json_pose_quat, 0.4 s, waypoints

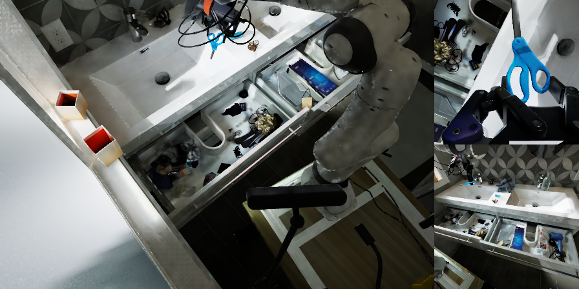R 609 113 179, 3 19 -98, 78 61 14, 62. Camera -138 545 972, 39 -23 -89, -50 -87 1
{"arm": {"position": [0.609, 0.113, 0.179], "rotation": [0.029, -0.434, -0.896, -0.090], "gripper": 0.062}}

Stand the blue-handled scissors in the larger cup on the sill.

{"arm": {"position": [0.589, 0.237, 0.229], "rotation": [-0.030, -0.186, -0.967, -0.173], "gripper": 0.023}}
